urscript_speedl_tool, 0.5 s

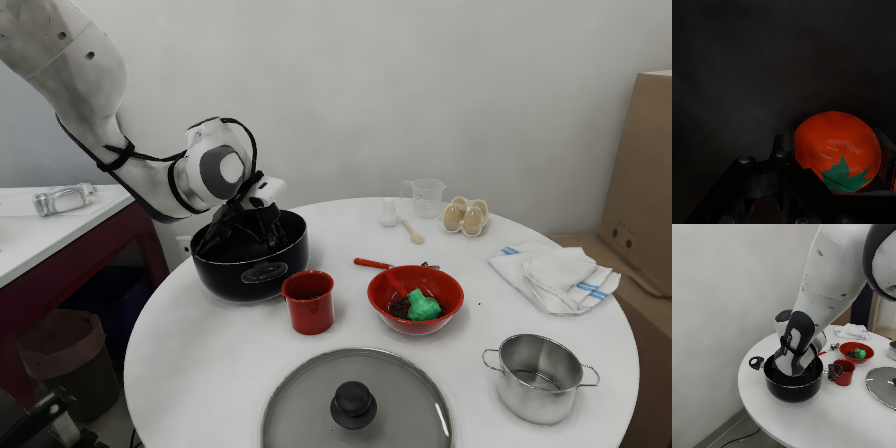R -137 437 709, 34 94 6, -19 1 98, 56. Camera 456, -4 44 90, 100 8 0

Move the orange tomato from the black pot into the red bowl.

speedl(in_tool([-0.002, -0.003, -0.177, -0.08, 0.00, -0.19]), a=5)
rq_move(212)
